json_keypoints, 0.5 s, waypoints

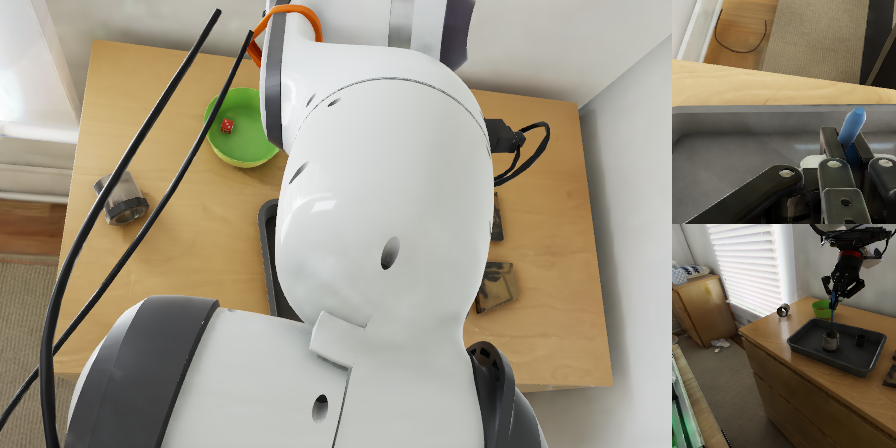R 503 -213 164, -71 -15 -69, -20 98 0, 7. Camera 287 4 850, 32 -20 -93, 4 -97 23
{"arm": {"points": [588.6, -195.8, 247.0, 506.0, -226.4, 164.4, 500.6, -200.0, 164.4]}}

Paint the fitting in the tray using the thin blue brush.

{"arm": {"points": [576.2, -192.1, 279.4, 512.6, -215.0, 179.6, 508.7, -194.9, 179.7]}}
